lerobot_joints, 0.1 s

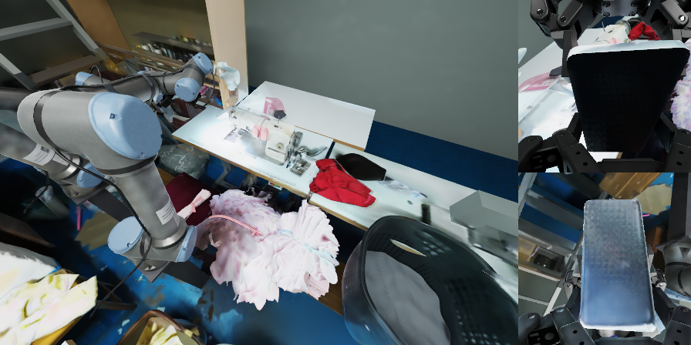R joints -61 -102 -93 -68 146 79, 468 68 402, -34 76 -56, -79 -55 -26, 75. L joints -73 -75 -139 -17 38 60, 477 81 348, 60 -64 -48, -79 -55 -26, 76. Camera 66 -757 855, 52 34 -79, 56 -83 1
{"right_j1.pos": -61.1, "right_j2.pos": -102.0, "right_j3.pos": -93.2, "right_j4.pos": -67.6, "right_j5.pos": 145.8, "right_j6.pos": 79.3, "right_grip.pos": 86, "left_j1.pos": -73.0, "left_j2.pos": -75.0, "left_j3.pos": -139.4, "left_j4.pos": -16.6, "left_j5.pos": 37.9, "left_j6.pos": 60.3, "left_grip.pos": 87}

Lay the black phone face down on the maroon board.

{"right_j1.pos": -61.1, "right_j2.pos": -102.0, "right_j3.pos": -93.1, "right_j4.pos": -67.9, "right_j5.pos": 145.8, "right_j6.pos": 79.2, "right_grip.pos": 100, "left_j1.pos": -73.0, "left_j2.pos": -75.0, "left_j3.pos": -139.4, "left_j4.pos": -16.6, "left_j5.pos": 38.0, "left_j6.pos": 60.3, "left_grip.pos": 41}
